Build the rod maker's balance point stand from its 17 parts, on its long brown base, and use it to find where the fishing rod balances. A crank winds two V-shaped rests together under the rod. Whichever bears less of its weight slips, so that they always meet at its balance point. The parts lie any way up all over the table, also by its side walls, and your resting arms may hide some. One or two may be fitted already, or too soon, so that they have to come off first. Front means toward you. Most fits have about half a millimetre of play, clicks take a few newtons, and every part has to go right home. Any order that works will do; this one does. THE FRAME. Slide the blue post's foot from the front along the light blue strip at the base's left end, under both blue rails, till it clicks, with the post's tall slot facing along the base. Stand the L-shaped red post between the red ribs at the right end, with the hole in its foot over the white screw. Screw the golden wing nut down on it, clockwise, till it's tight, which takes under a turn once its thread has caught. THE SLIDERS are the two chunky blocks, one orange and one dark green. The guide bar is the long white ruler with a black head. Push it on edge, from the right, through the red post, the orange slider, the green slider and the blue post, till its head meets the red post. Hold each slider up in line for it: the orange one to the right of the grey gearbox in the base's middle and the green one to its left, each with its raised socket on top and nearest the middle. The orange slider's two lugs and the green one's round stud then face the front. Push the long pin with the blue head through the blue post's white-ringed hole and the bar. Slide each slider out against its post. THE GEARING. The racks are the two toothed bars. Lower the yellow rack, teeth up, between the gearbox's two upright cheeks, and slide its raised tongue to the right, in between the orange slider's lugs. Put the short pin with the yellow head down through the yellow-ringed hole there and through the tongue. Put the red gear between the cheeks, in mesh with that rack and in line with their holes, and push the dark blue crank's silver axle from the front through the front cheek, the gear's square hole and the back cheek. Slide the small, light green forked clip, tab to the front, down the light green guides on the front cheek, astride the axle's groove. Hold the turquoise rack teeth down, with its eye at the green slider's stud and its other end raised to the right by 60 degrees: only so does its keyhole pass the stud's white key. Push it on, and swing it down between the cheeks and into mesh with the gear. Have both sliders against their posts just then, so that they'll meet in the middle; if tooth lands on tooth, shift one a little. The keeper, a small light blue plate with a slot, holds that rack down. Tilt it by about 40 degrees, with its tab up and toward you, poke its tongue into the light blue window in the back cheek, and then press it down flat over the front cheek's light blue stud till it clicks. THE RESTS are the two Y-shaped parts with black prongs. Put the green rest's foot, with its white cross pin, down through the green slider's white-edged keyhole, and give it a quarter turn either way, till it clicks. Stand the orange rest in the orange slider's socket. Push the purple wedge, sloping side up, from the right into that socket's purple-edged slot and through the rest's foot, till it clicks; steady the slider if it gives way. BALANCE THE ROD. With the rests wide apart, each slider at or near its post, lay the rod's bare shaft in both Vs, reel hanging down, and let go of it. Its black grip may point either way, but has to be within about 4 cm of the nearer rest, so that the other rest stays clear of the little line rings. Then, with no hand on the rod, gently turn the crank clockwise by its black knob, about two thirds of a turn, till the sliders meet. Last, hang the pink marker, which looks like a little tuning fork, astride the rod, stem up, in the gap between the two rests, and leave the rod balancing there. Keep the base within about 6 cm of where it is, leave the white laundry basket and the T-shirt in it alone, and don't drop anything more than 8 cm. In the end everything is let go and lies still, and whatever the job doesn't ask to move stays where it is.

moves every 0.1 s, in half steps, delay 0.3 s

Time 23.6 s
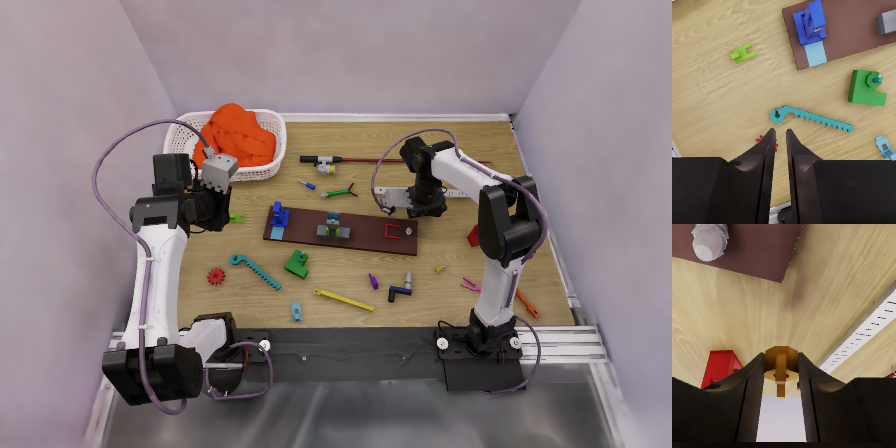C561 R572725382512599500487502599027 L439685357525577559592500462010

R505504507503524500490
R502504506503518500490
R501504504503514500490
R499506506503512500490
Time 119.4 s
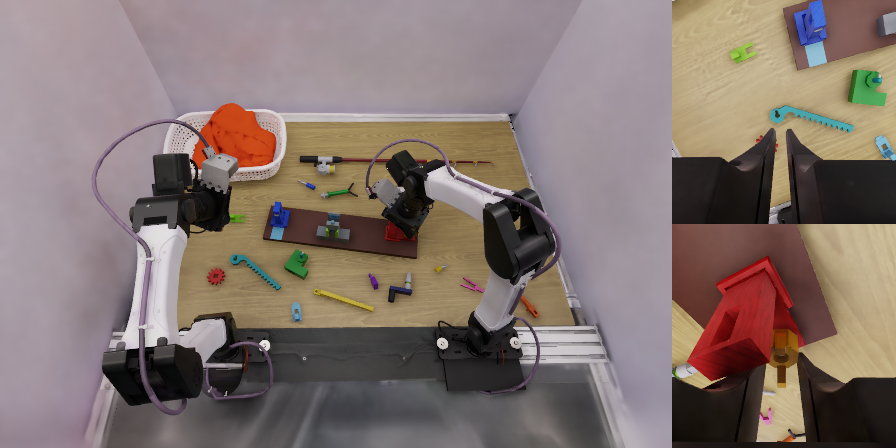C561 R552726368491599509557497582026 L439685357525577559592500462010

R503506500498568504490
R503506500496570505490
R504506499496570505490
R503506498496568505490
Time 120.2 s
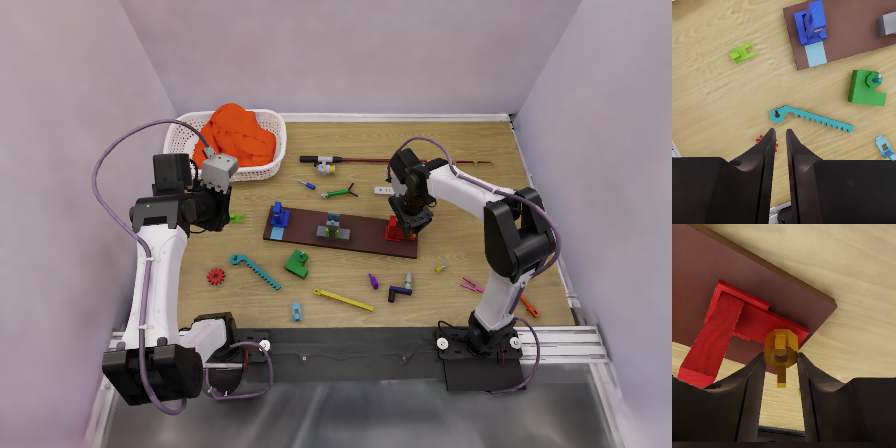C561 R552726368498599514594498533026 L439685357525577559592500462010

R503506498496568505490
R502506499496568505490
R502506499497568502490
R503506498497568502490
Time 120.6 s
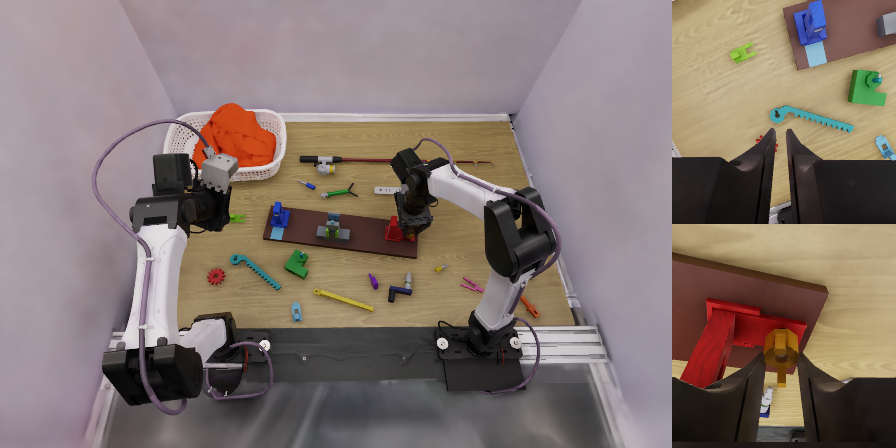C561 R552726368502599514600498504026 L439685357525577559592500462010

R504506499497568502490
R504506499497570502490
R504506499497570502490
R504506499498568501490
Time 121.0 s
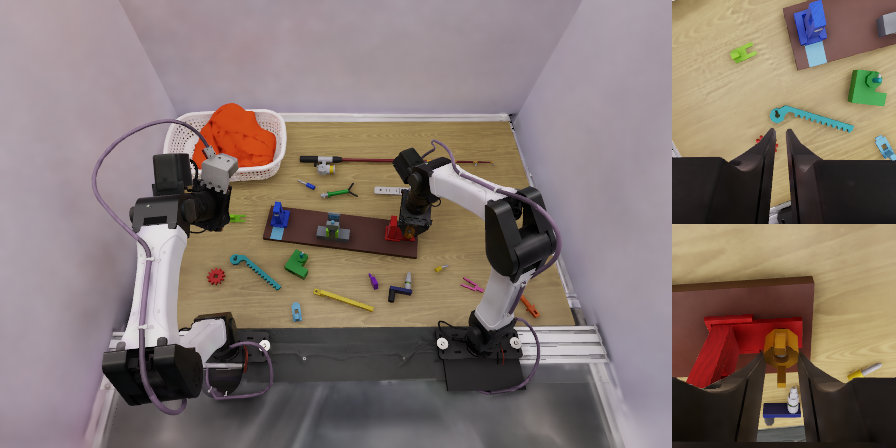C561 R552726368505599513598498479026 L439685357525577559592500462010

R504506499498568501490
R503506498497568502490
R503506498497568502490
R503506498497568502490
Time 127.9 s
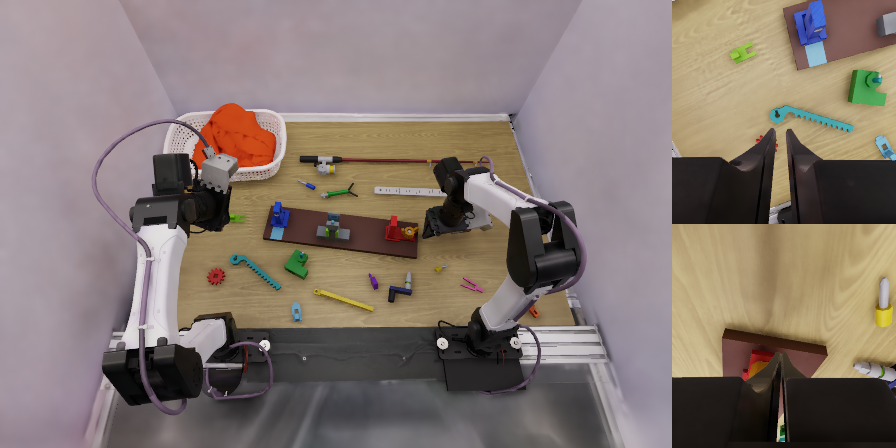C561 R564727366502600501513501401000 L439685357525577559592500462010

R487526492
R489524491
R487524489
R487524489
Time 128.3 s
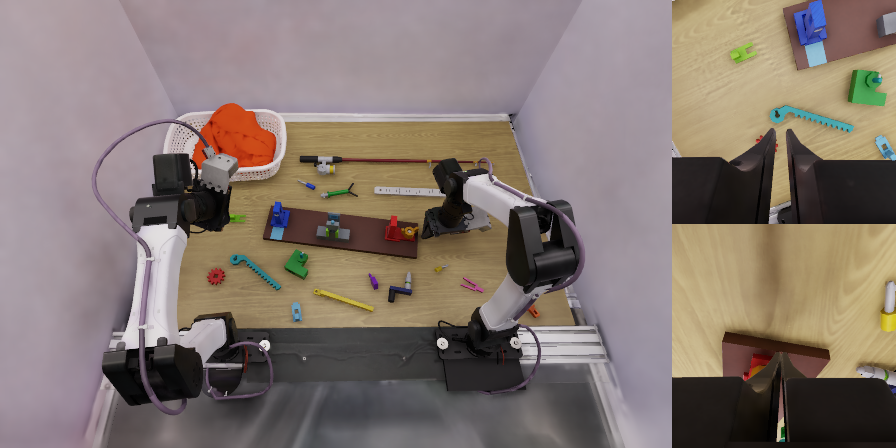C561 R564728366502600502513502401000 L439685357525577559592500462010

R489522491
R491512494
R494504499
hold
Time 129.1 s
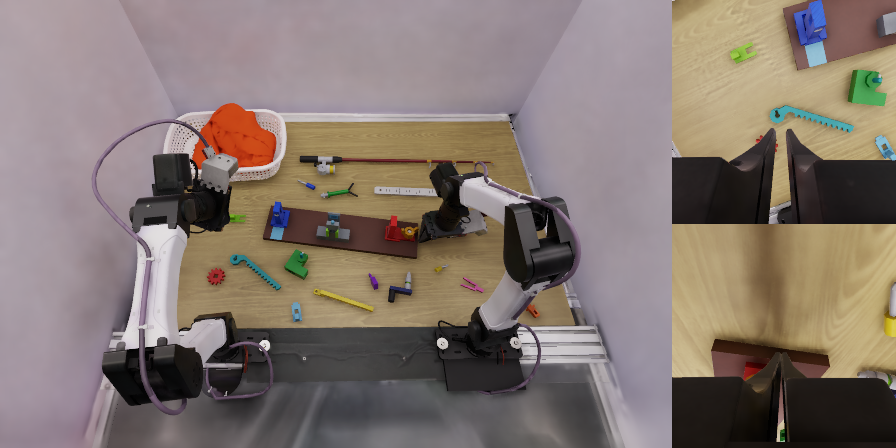C561 R563732365500600500513500401000 L439685357525577559592500462010

R488496501
R488496501
R486496505
R489496508501500502500
R487494509
R485492513503500505500
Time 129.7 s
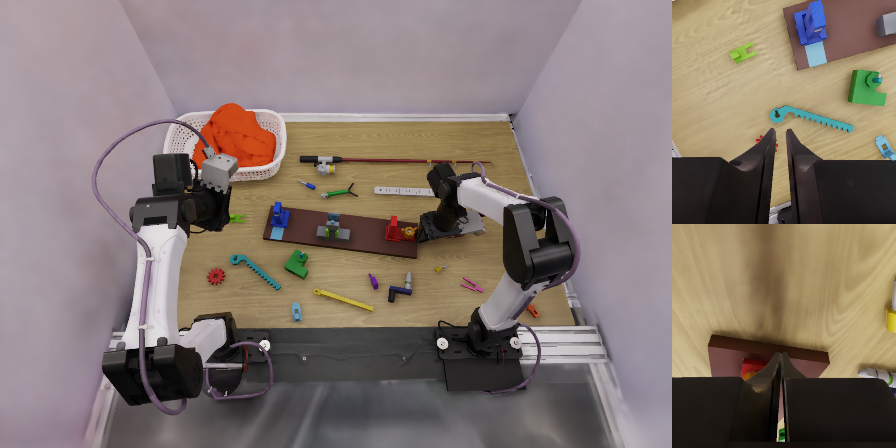C561 R561732364500600500513500401000 L439685357525577559592500462010

R488492514
R490492514
R490492514
R490492514
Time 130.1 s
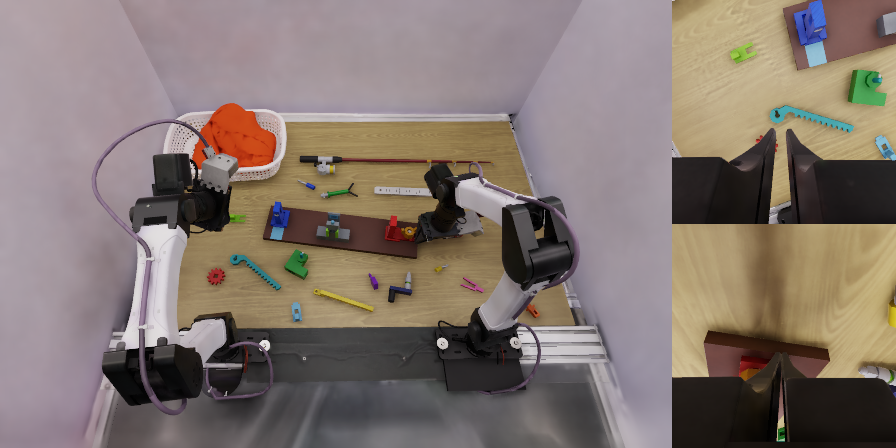C561 R560732364500600499513499401000 L439685357525577559592500462010

R492492513
R492492513
R492494513
R492494513
R492494513
R494496512
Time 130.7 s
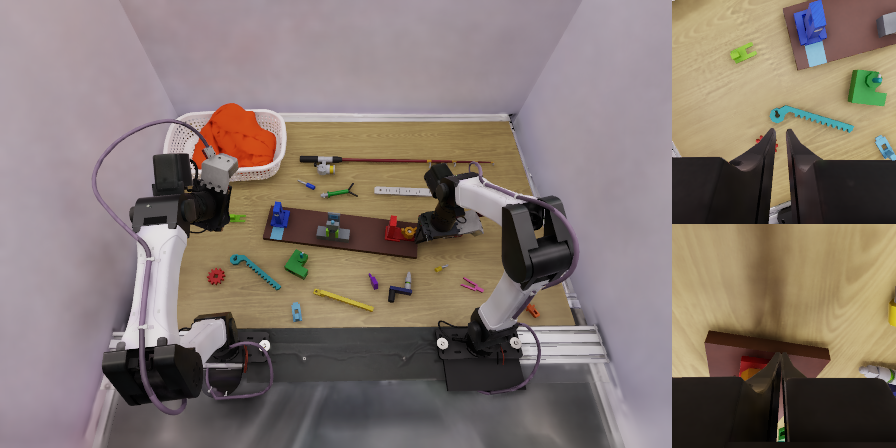C561 R560731364500600499513499401000 L439685357525577559592500462010

R493496510
R493496510
R493496510
R493498510
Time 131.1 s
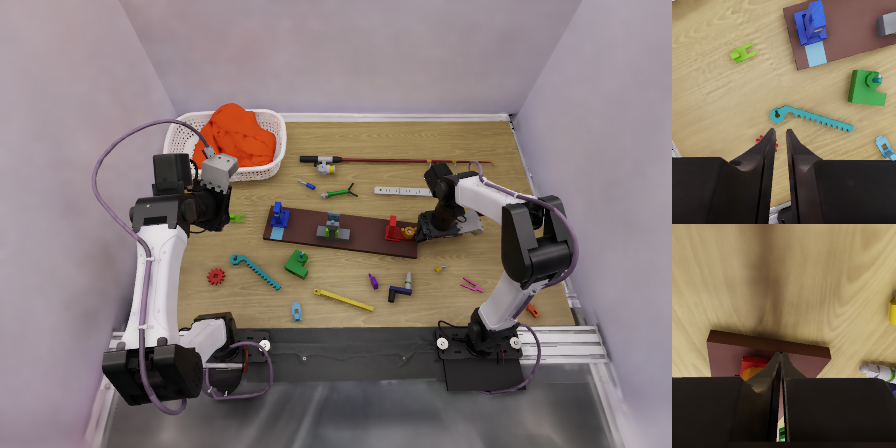C561 R560731364501600499513499401000 L439685357525577559592500462010

R493498510
R494498509
R494498509
R494498509
R494498509
R494498509
R494498509
R493498507
R498498504501500502500
R500500500500500500500
R512498499
R523494498
R531484495500494500500
R536472489498488501500
R538464478494480499500
R540464467492474496500
R544470459489470491500
R545474453487468489500
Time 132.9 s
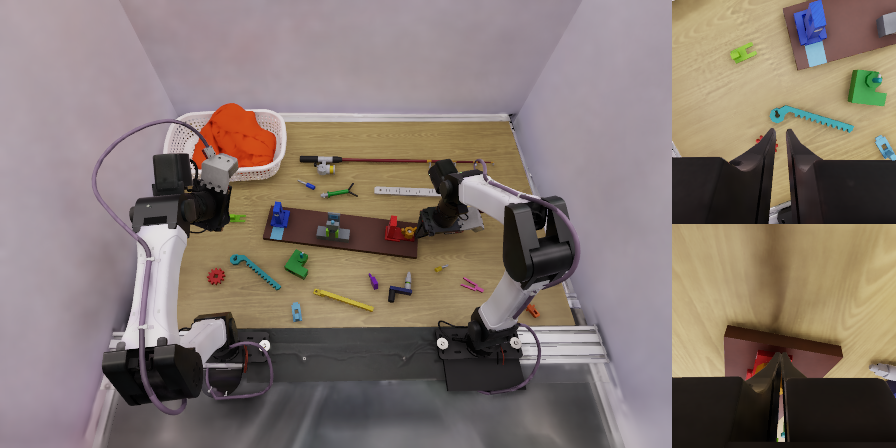C561 R560729368496600503515504401000 L439685357525577559592500462010

R546478450486466488500
R548478446486464488500
R547478442486458488500
R546478438486454488500
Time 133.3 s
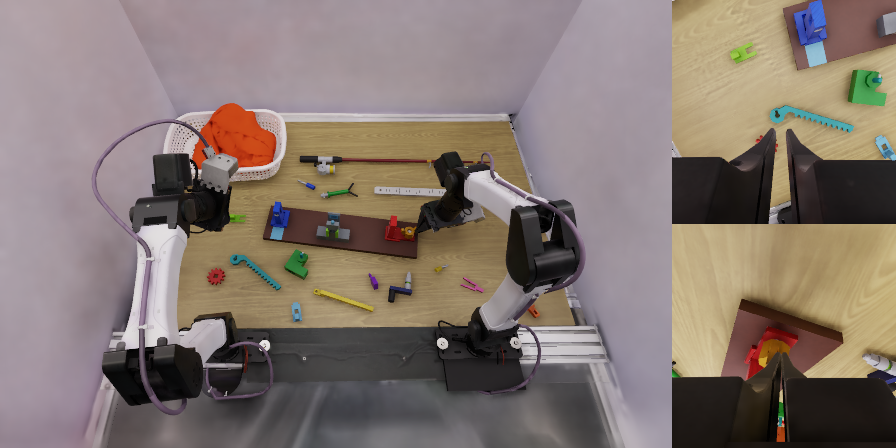C561 R559724369490599506530509405000 L439685357525577559592500462010

R546478433485448486500
R547482428482444486500
R548484426482442486500
R547484425484440487500
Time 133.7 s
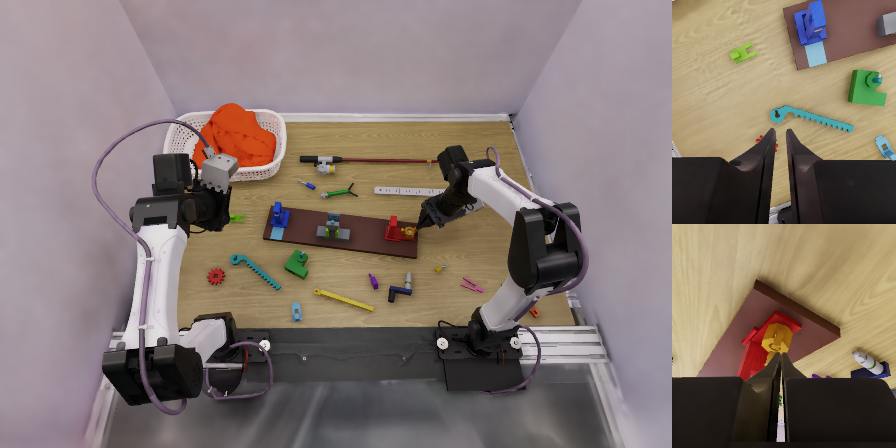C561 R559719369486599510548515414000 L439685357525577559592500462010

R547486425484440487500
R545486426485440486500
R546486430486440488500
R544486431488440486500
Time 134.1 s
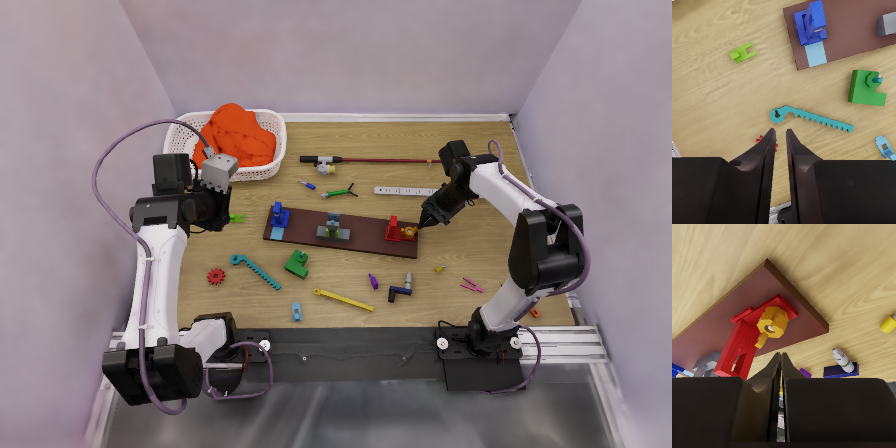C561 R558716368482598509569519430000 L439685357525577559592500462010

R543488433489438488500
R543490433489438488500
R542490435489440488500
R542490438490440490500
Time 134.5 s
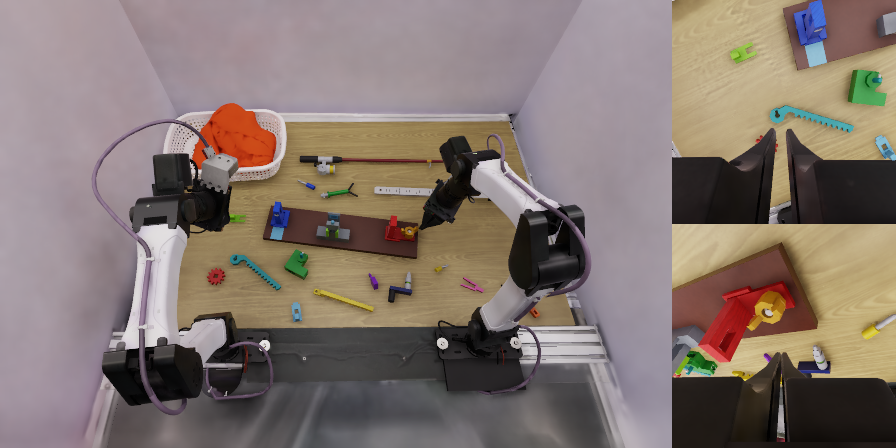C561 R558713367478597509583523450000 L439685357525577559592500462010

R540490439492440489500
R539494438492438489500
R538496439492438489500
R536496440493438490500
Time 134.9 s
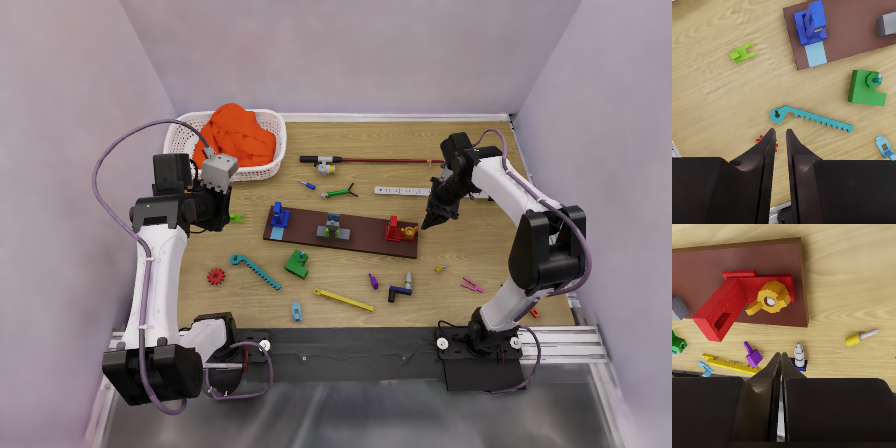C561 R559711366473596509594528478000 L439685357525577559592500462010

R534496444493438490500
R532498445495438489500
R532500448496438491500
R532502448496438491500
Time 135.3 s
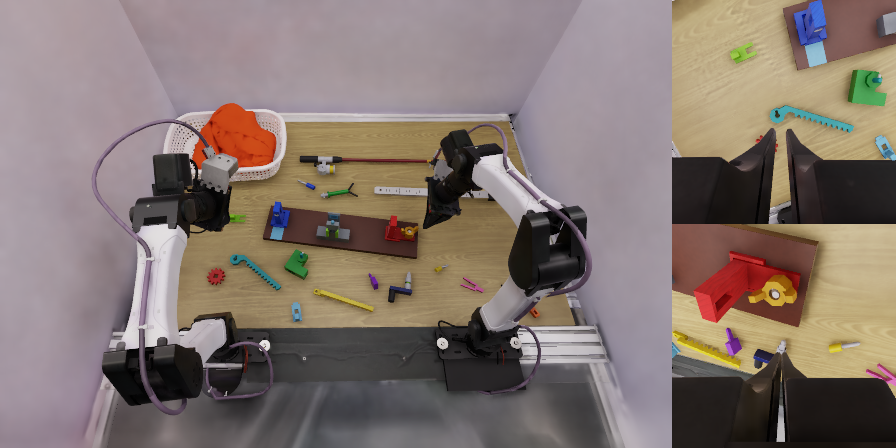C561 R559709366469595508595530506000 L439685357525577559592500462010

R532504448496438491500
R531504451496438491500
R528506453496438491500
R526508454496438491500
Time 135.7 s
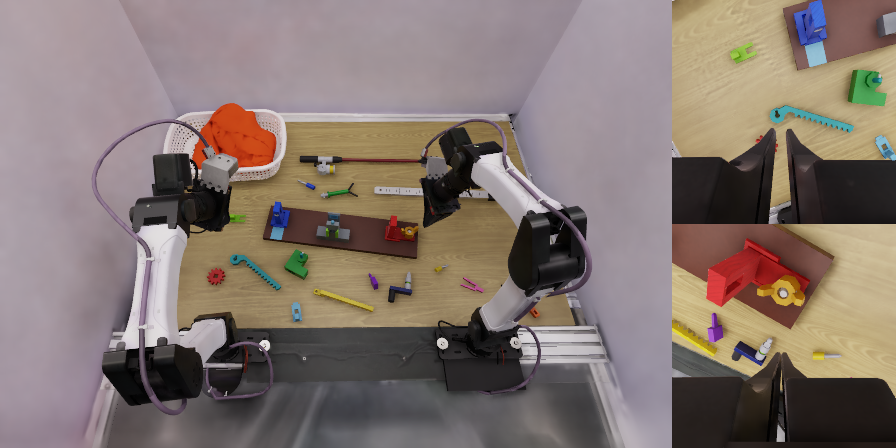C561 R558708366465593508589531534000 L439685357525577559592500462010

R526512454497440490500
R525518455496440491500
R524520458497440492500
R524520461499440491500
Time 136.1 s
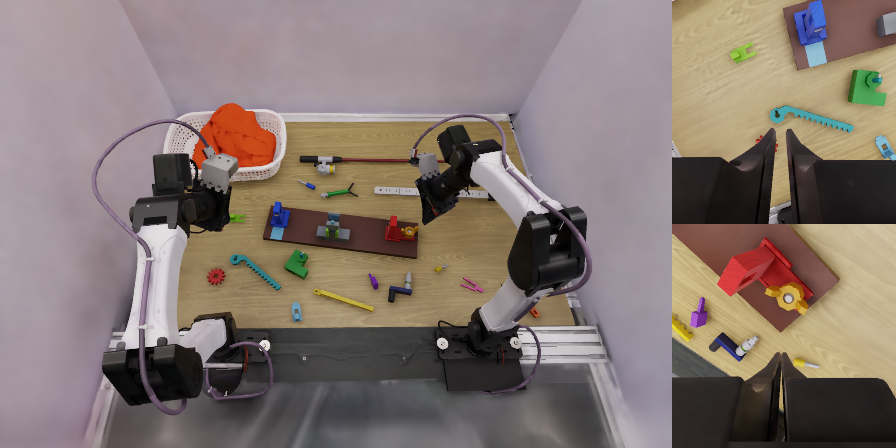C561 R557707367461592508576527559000 L439685357525577559592500462010

R521522463500440493500
R520522466501440492500
R517524468503440493500
R515526472504442495500
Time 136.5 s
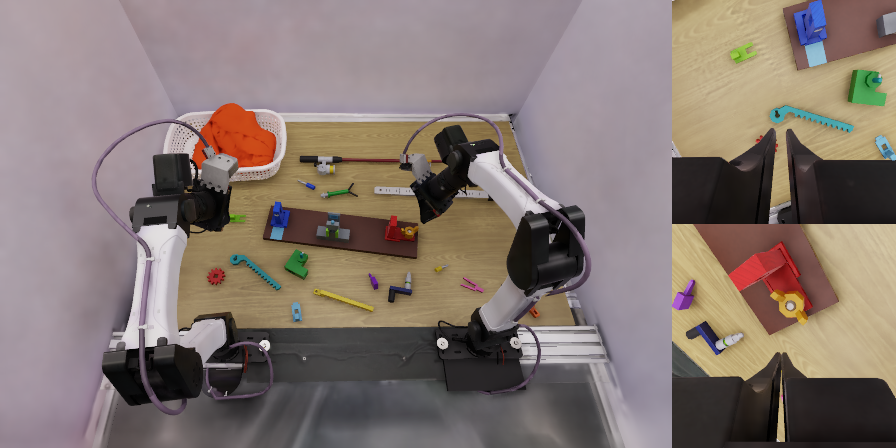C561 R556707368457590505557522579000 L439685357525577559592500462010

R511528475505442494500
R511532475507442495500
R509538474507442495500
R510544473507442495500
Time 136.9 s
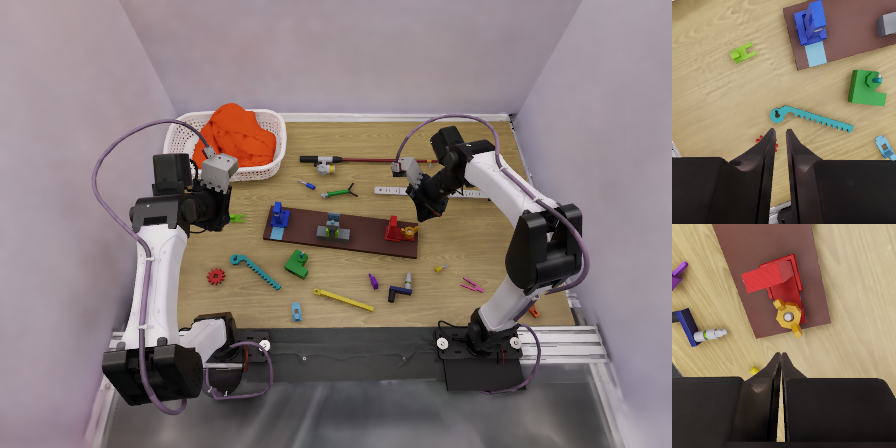C561 R554708370453588503534515593000 L439685357525577559592500462010

R510554469504446495500
R512562462500452493500
R514564458496460491500
R520556456492470489500
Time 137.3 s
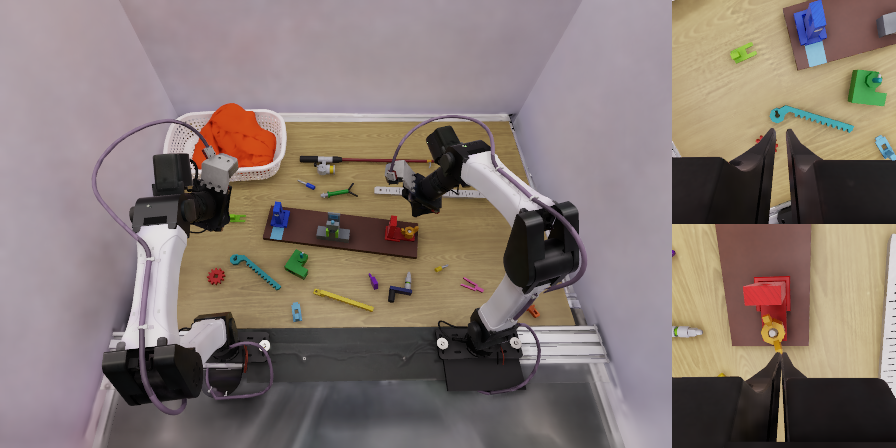C561 R550709374449586503509501600000 L439685357525577559592500462010

R524552454489480488500
R528550450484486487500
R529554447481488487500
R529554447481490487500
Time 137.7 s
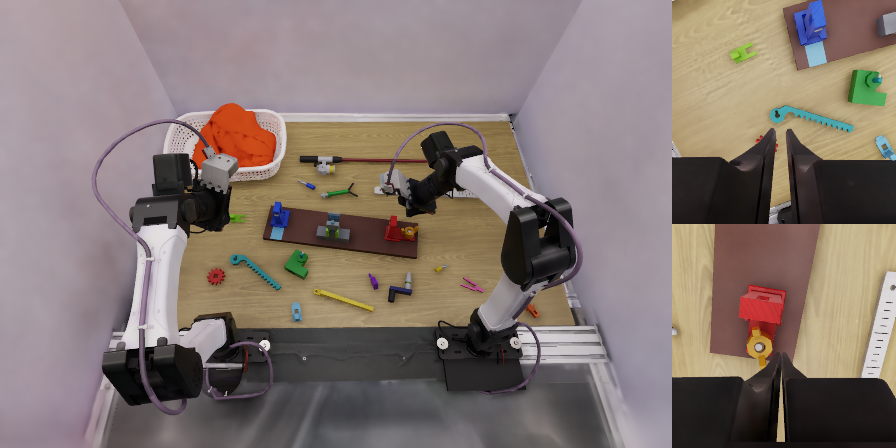C561 R548713375447585502493493600000 L439685357525577559592500462010

R529556445481490487500
R531554444480492485500
R531546444480494485500
R534542444478496483500
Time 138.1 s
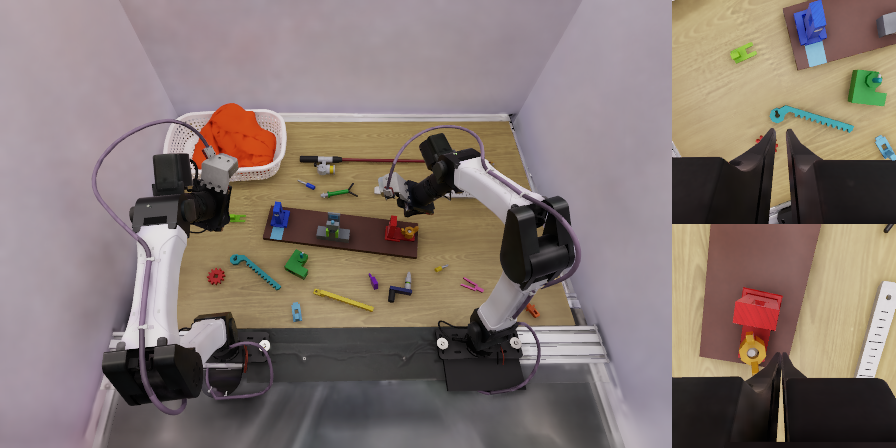C561 R547716375446584502490491599000 L439685357525577559592500462010

R535540443477496485500
R535538443477498485500
R537538442476498483500
R535534446477498485500
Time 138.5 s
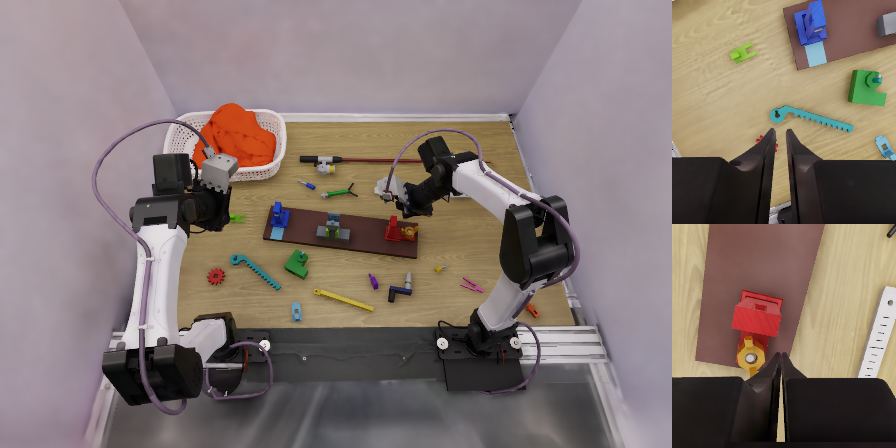C561 R547717376446584502488490599000 L439685357525577559592500462010

R531522458481498487500
R527514469485500489500
R521508478489502491500
R516504484493502493500
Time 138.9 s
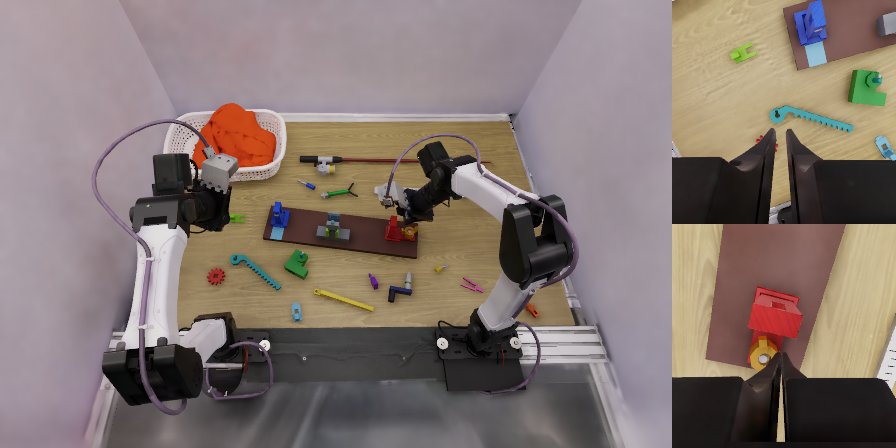C561 R548720371448585496486496599000 L439685357525577559592500462010

R509502491497502495500
R505500497
hold
hold
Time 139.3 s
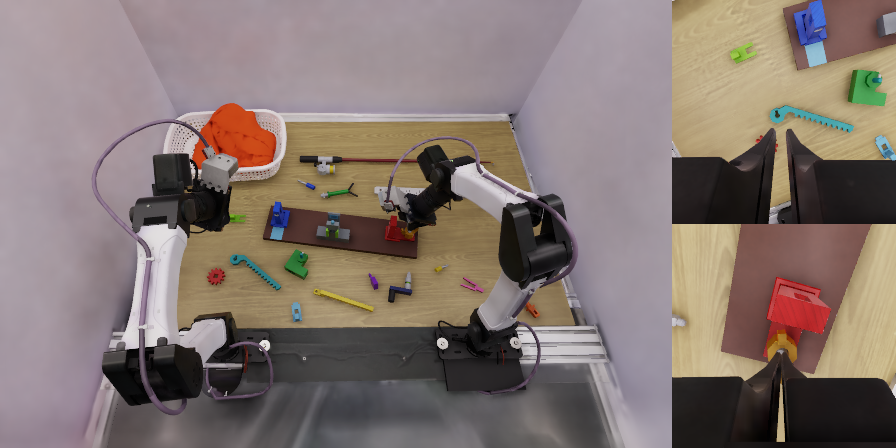C561 R550721368452587492485501599000 L439685357525577559592500462010

R500498503
R500498503
R498498504
R498496504
R498496504
R498496504
R498496504
R498496504501500502540
R498496504501500502540
R498496504501500502536
R498496504501500502505
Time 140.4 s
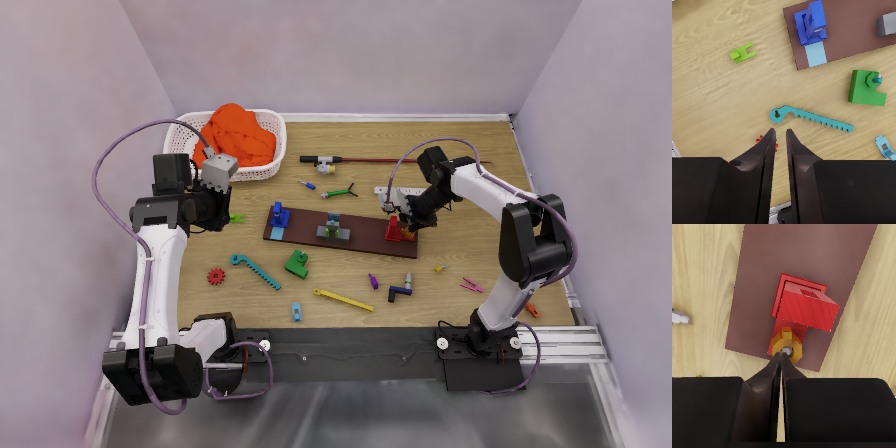C561 R551722367453588491485502599006 L439685357525577559592500462010

R498496504
R498498504
R498498504
R498498504
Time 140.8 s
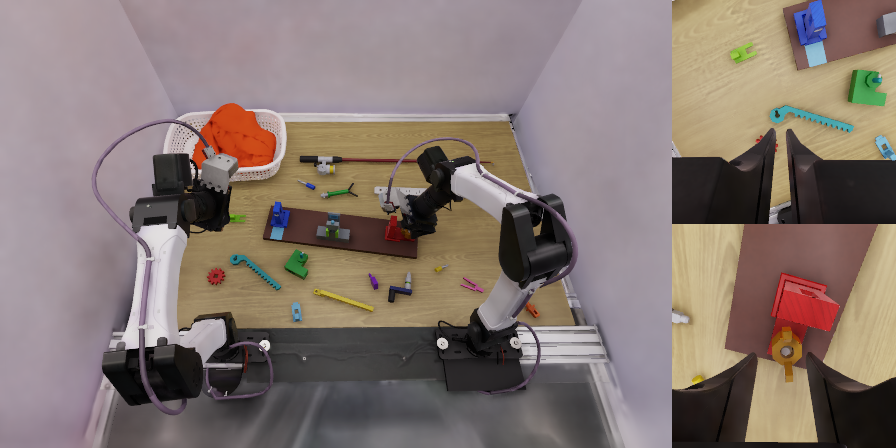C561 R551722367453588491486502599042 L439685357525577559592500462010

R497502507496500501500
R495506511491500501500
R494512509491500501500
R494522499490500500500
R495526486490498500500
R494524487493498500500
R492528489493498500500
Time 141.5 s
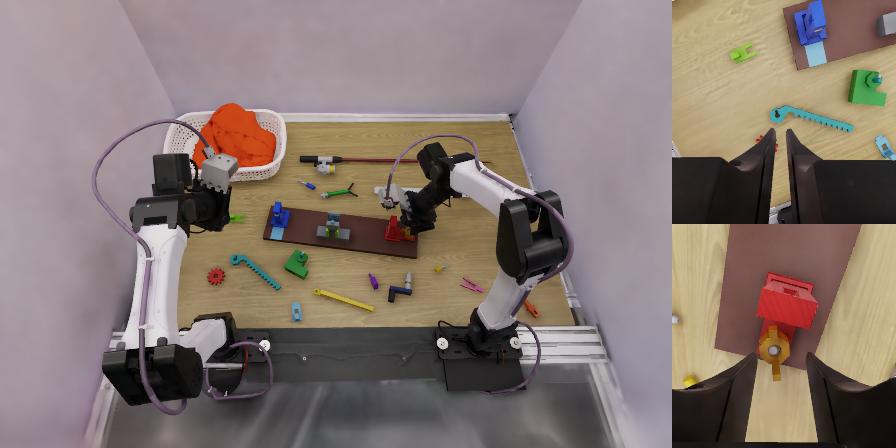C561 R551722370452588491486502599042 L439685357525577559592500462010

R492532489493498500500
R495532486493500500500
R495530486493500500500
R495524489
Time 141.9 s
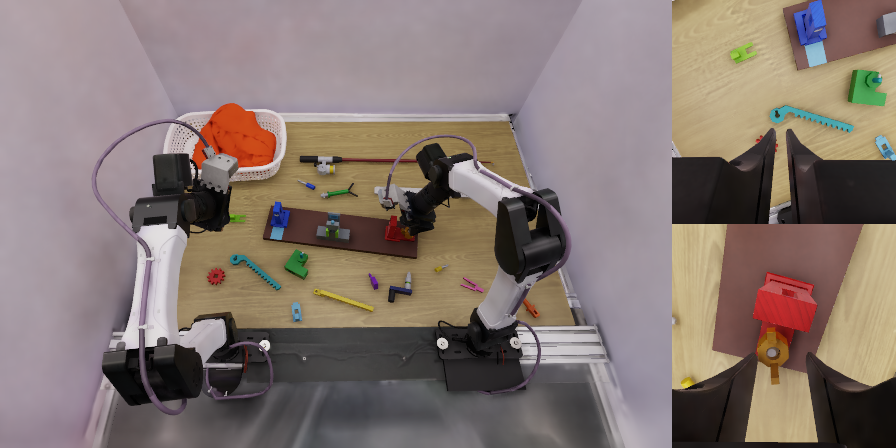C561 R551723371452588491487502599042 L439685357525577559592500462010

R495524489
R496524491
R495524489
R496524491
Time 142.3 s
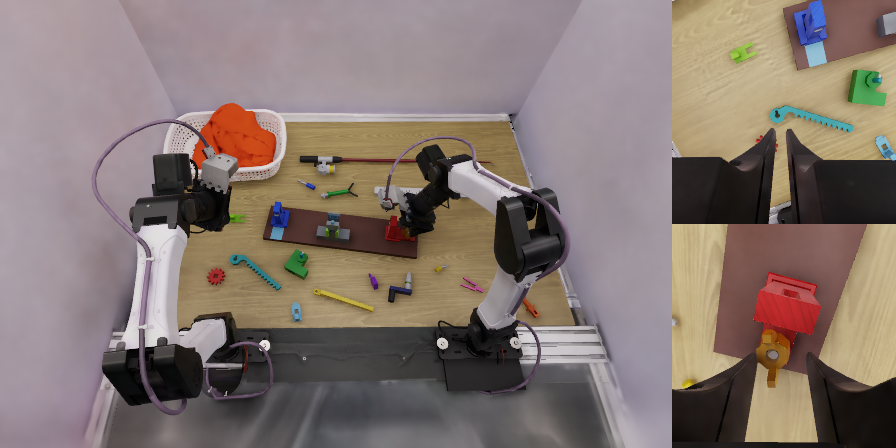C561 R551724370453588491488504599042 L439685357525577559592500462010

R495524489
R496524491
R496524491
R495524489
R495524489
R495524489
R495524489
R498510497498498501500
R500498503501500502500
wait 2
R498492501
R500484503
R498482497498498501500
R496482491496496501500
R496480488496494501500
R495482486496496501500
R496486488496496501500
R497486492
R497486492
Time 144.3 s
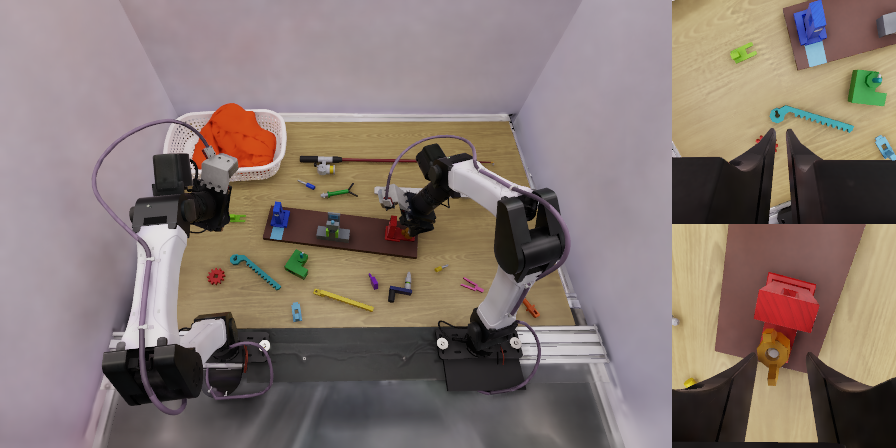C561 R551723370453588490488504599042 L439685357525577559592500462010

R497486492
R498486494
R497486495
R498490497
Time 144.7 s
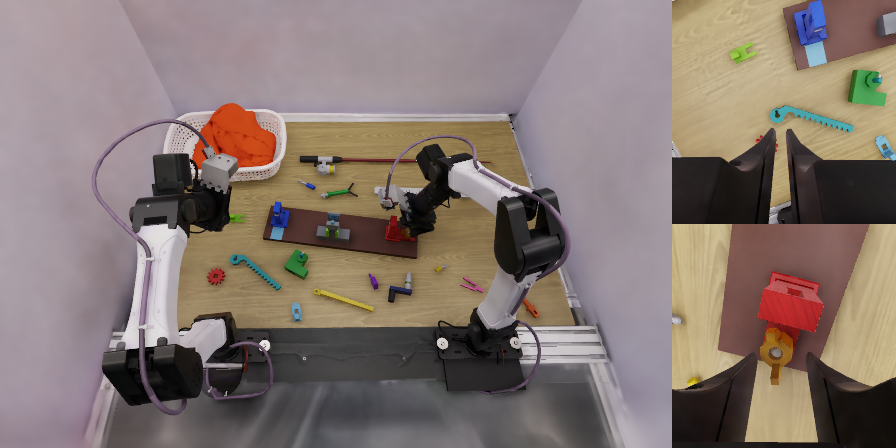C561 R551723369453588489488505599042 L439685357525577559592500462010

R498494497
R499496498
hold
hold
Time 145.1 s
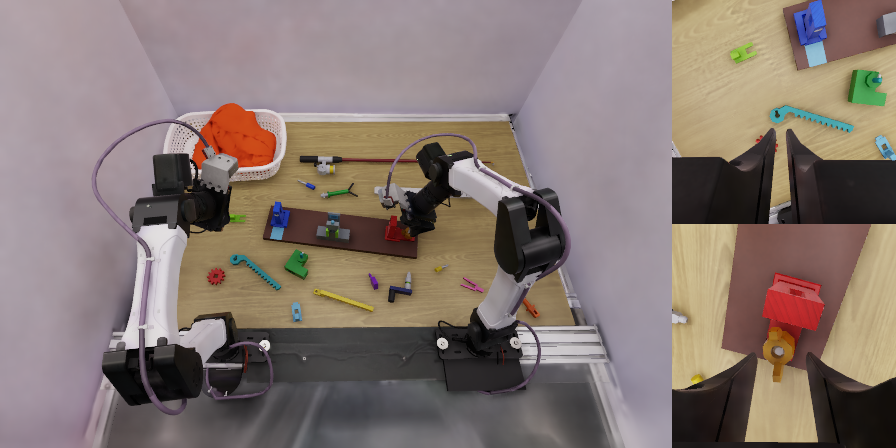C561 R551722369452587488487506599042 L439685357525577559592500462010

hold
R497506500
R497514500
R498514497
R497520495
R497526495
R495532493
R495534493
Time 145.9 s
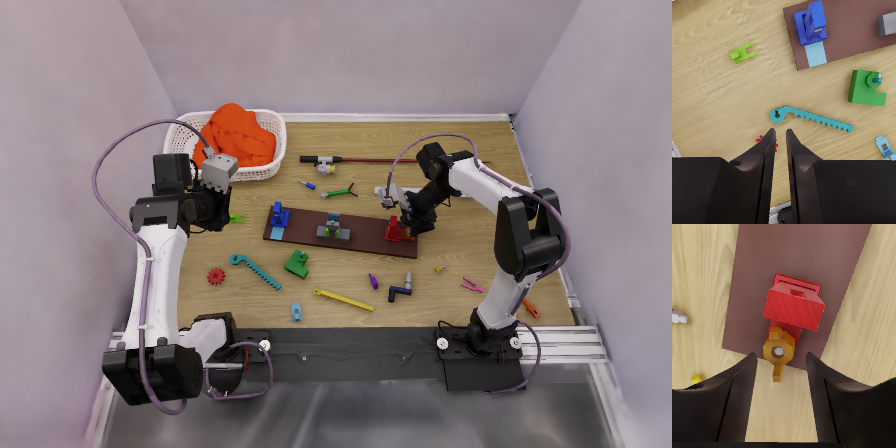C561 R551722369452587489486506599042 L439685357525577559592500462010

R494536495
R495532493
R495528493
R497526492
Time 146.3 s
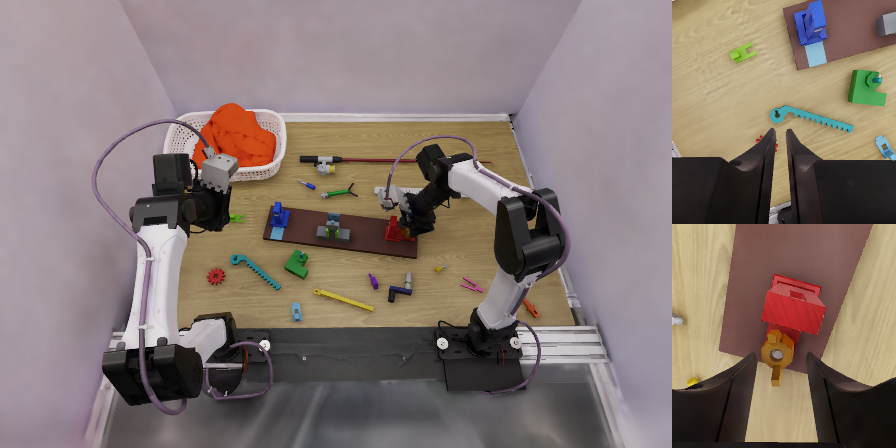C561 R550723369452587489486504599042 L439685357525577559592500462010

R499526491
R499526491
R497526490494500499500
R499522491
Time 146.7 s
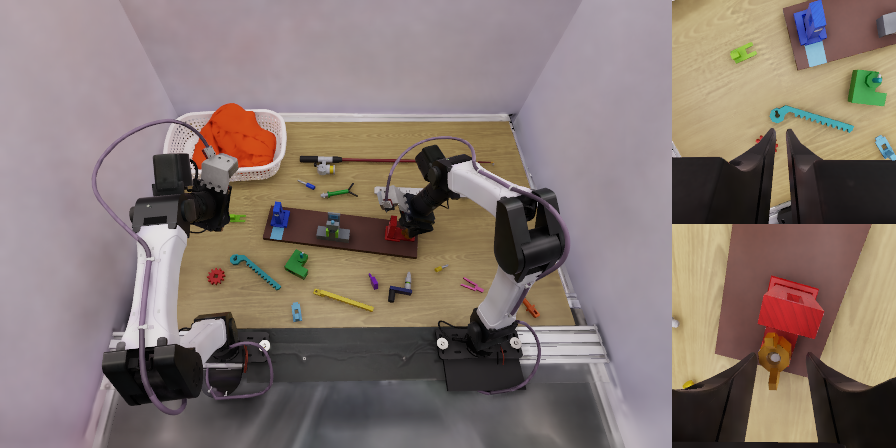C561 R550724370452587490486503599042 L439685357525577559592500462010

R499516496
R500510497
R500504497
hold
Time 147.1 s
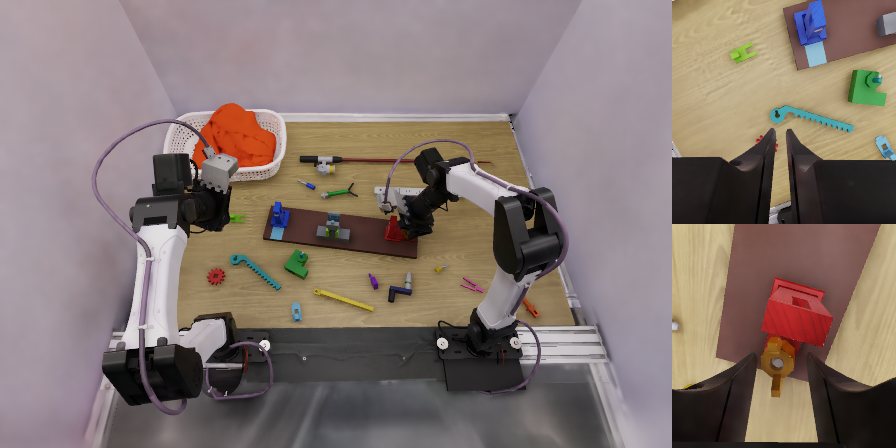C561 R550726369452587489485505599042 L439685357525577559592500462010

hold
hold
hold
R500500500500500500460
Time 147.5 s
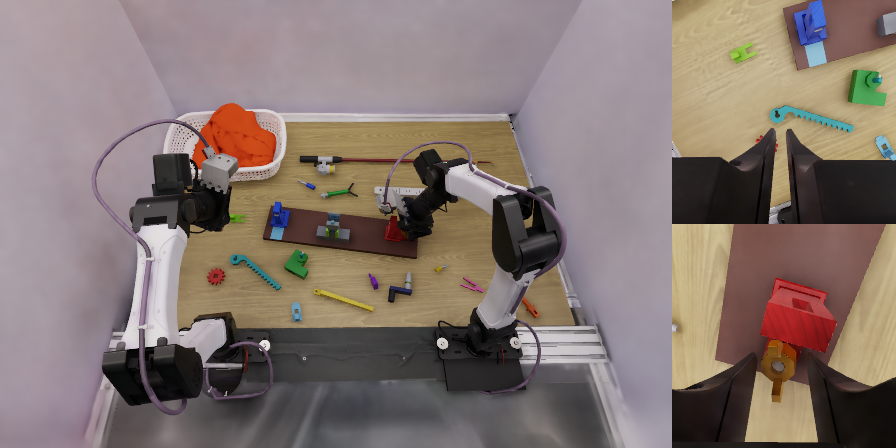C561 R550727368452587488486506599042 L439685357525577559592500462010

R500500500500500500460
R500500500500500500470
R501500504502500499473
R500500503502498499473
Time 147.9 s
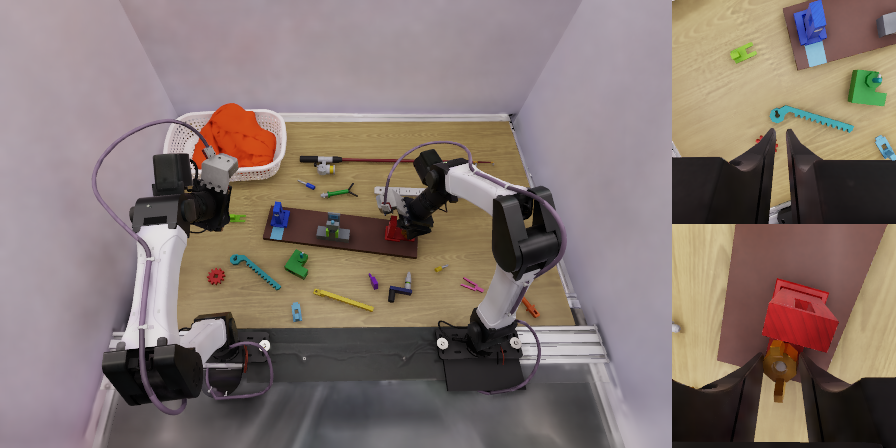C561 R550727368452587488486506599028 L439685357525577559592500462010

R500500503502498499473
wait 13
R502502503504512499490
R502506503506522498490
R503506505506538498490
R503506508506550498490
R503506508502560499490
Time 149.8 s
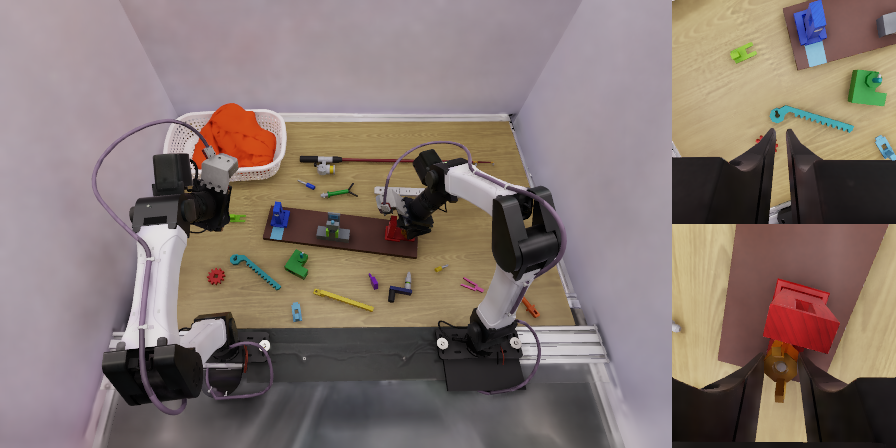C561 R550727368452587489488506599028 L439685357525577559592500462010

R504506509500566500490
R506506508500568500490
R506508508500568500490
R506508508500570500490
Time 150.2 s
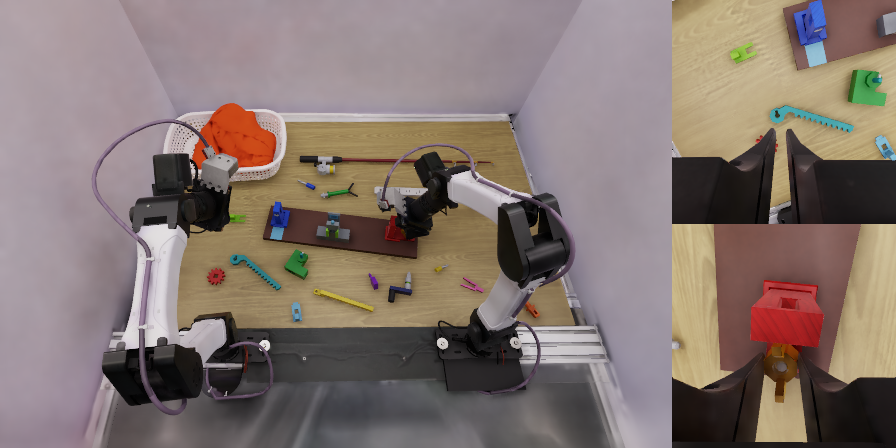C561 R550727369452588501509504599028 L439685357525577559592500462010

R507508507498570501490
R509508506498572501490
R509508506498572501490
R509508506498572501490
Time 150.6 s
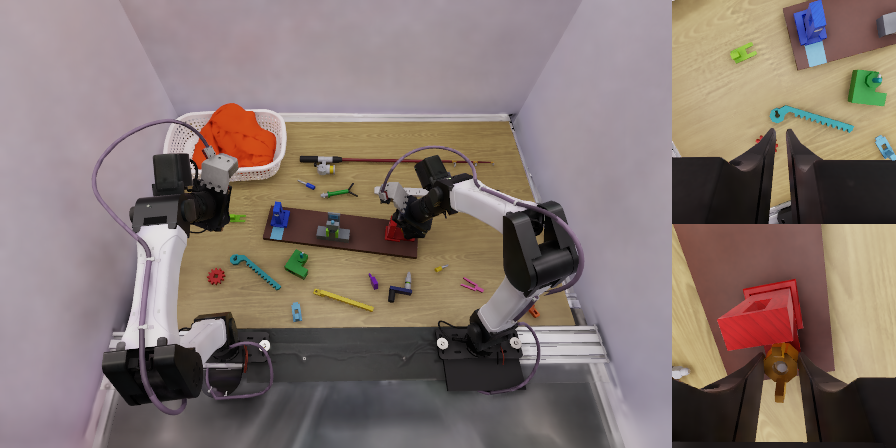C561 R550727369455588514537503593028 L439685357525577559592500462010

R511508505498572501490
R511508505500572503490
R512508504500574503490
R511508502500576503490
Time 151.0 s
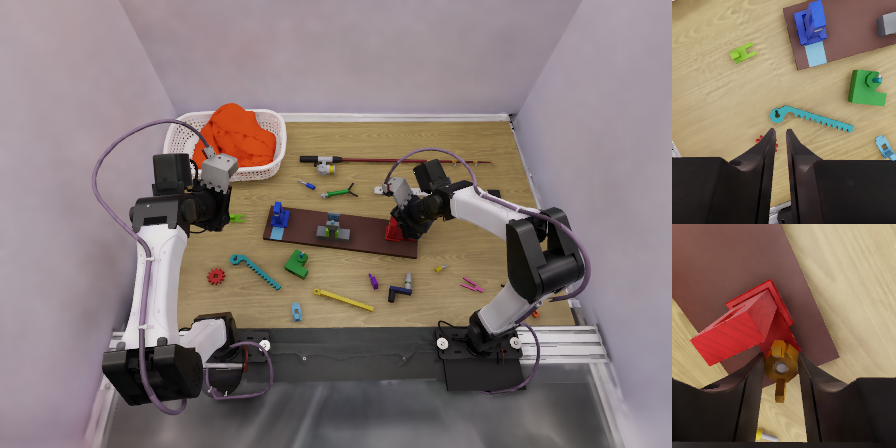C561 R550727370461589525558503581028 L439685357525577559592500462010

R513508501500576503490
R513508501500576503490
R514508500501574504490
R514508500501576504490
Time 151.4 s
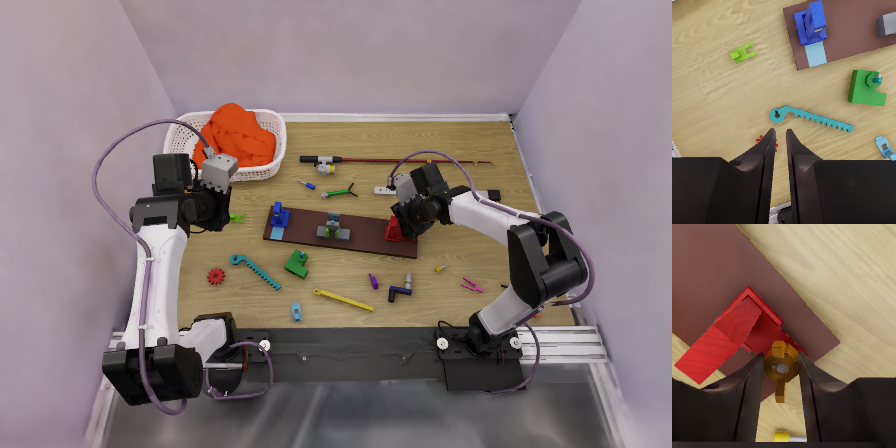C561 R551727371472589536581502558028 L439685357525577559592500462010

R513508498502576506490
R512508496502574506490
R512508496501574504490
R512508496501574504490
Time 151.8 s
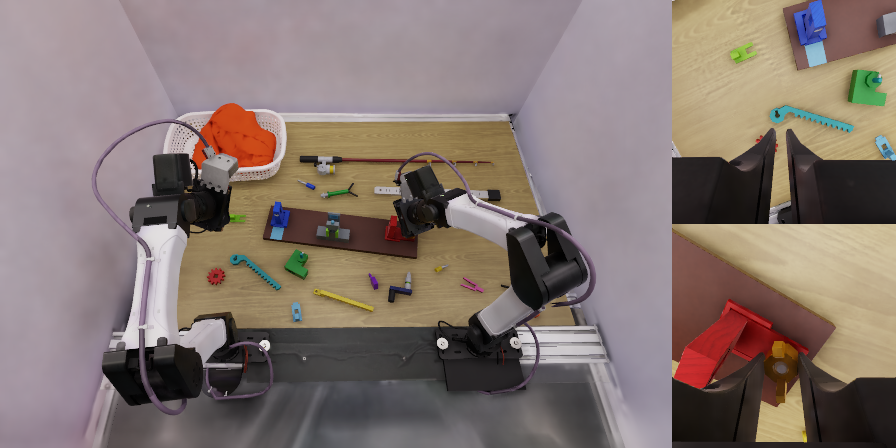C561 R551728371483589542593501536028 L439685357525577559592500462010

R513508494501574504490
R513506494499574506490
R513506494499574506490
R510506493498568504490
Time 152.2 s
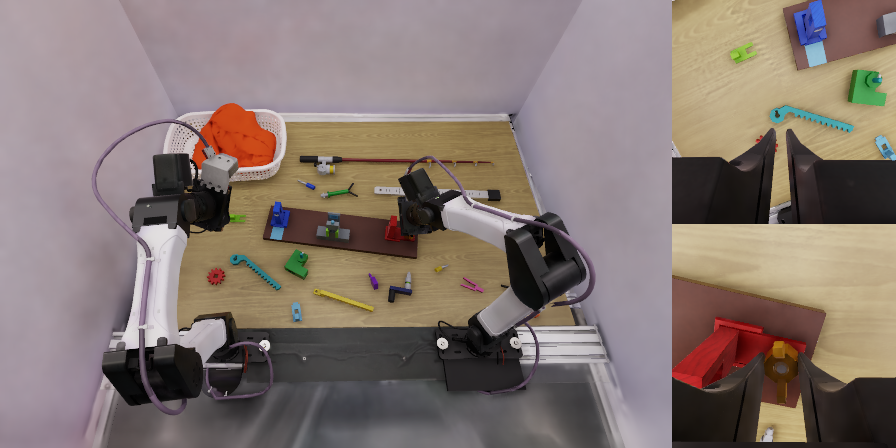C561 R552728371498588547600501503027 L439685357525577559592500462010

R510506493498562504490
R508506494500546503490
R507506493501532504490
R505504494501522504490
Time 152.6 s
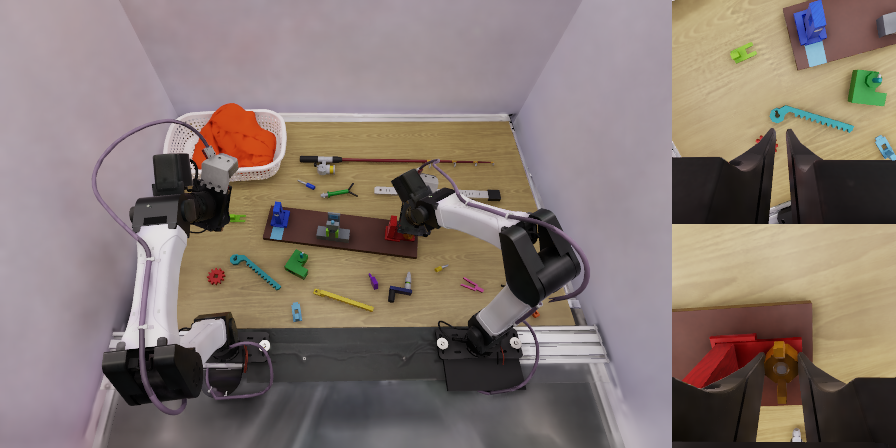C561 R553728371510588546598500479027 L439685357525577559592500462010

R505506494500516503490
R504504495500512503490
R504504495500510503490
R504504495498508501490
